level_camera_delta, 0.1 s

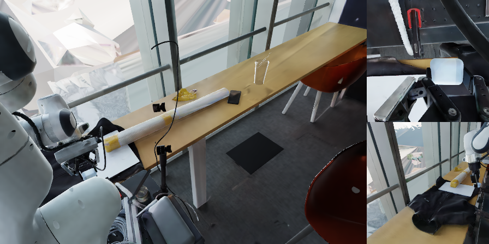R -439 716 538, 11 97 -20, -83 -2 -56, 52. Camera 863, -5 66 75, 100 7 0

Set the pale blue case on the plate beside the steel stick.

R506492477504502501460
